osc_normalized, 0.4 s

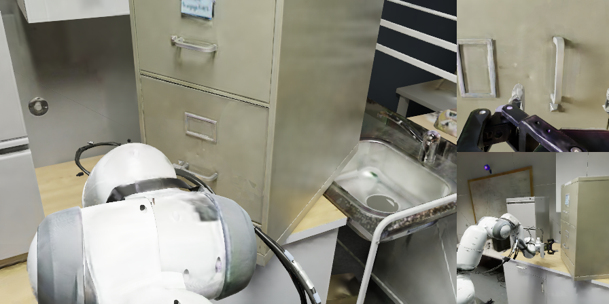R 741 -225 222, 57 -82 0, 1 1 -100, 81. Camera -137 19 822, 80 -33 -50, -37 -93 2

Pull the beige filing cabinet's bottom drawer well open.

[0.040, -0.047, 0.001, 0.000, 0.000, 0.000, -1.00]
